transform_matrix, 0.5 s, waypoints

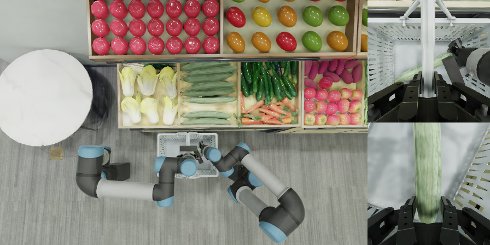R 185 -175 164, 12 16 -98, 89 43 18, 37. L 145 -74 395, 18 0 -98, 0 -100 0, 17. Camera 162 -51 1651, 14 0 -99, 0 -100 0
right matrix: -0.447 0.886 0.123 0.185 0.890 0.428 0.155 -0.175 0.085 0.179 -0.980 0.164; gripper: 0.037
left matrix: 0.984 0.002 0.179 0.145 0.003 -1.000 -0.002 -0.074 0.179 0.003 -0.984 0.395; gripper: 0.017

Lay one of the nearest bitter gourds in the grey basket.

right matrix: -0.442 0.889 0.121 0.183 0.894 0.424 0.145 -0.175 0.078 0.172 -0.982 0.157; gripper: 0.005
left matrix: 0.984 0.002 0.179 0.145 0.003 -1.000 -0.002 -0.073 0.179 0.003 -0.984 0.395; gripper: 0.000
